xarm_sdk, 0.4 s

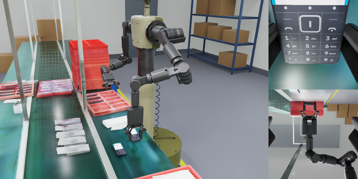R 348 5 190, 1 96 -28, -100 0 -1, 70. L 375 610 79, 0 1 -100, -100 2 0, 54. Base. Camera 805 1784 849, -32 -88 -34, -94 34 0
right.set_servo_cartesian([348.4, 5.1, 190.3, -178.9, 73.9, -89.2])
right.set_gripper_position(768)
left.set_servo_cartesian([374.9, 609.9, 78.7, 180.0, 0.3, -91.0])
left.set_gripper_position(597)
base.move(0.0, 0.0, 0.0)

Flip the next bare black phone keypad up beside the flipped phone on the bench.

right.set_servo_cartesian([348.7, 5.1, 190.3, -178.7, 73.9, -89.1])
right.set_gripper_position(777)
left.set_servo_cartesian([376.3, 676.1, 37.0, 179.7, 10.2, -90.5])
left.set_gripper_position(488)
